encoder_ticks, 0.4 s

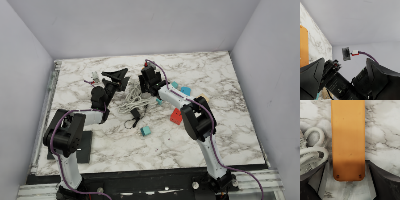R joints 30 135 103 -13 15 14, 529 -41 24, 70 12 -70, 15 -99 -1, 67. L joints -18 122 59 67 6 -89, 520 83 168, 91 -41 7, -8 -1 100, 76. Camera -3 -21 889, 45 -1 -89, -6 -100 -1
2392,3590,3224,1895,2215,2210,67,1847,3435,2719,2811,2118,1037,76

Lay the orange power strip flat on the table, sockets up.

2390,3593,3222,1898,2211,2205,66,1847,3435,2719,2811,2118,1037,76
